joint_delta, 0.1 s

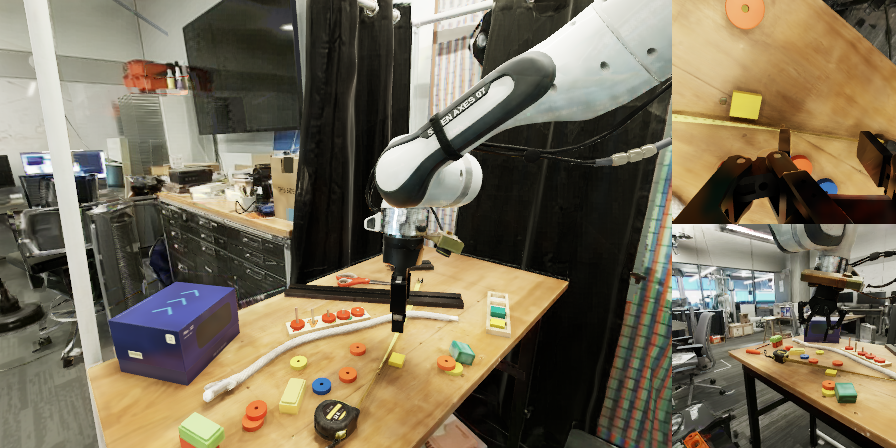R joints 8 -6 -12 -134 10 121 -42, 462 4 124, -11 18 -98, -52 83 21, 50. Camera 125 469 470, 71 -66 -25, -68 -73 -3

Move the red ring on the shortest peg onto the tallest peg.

R497589488593484501417501
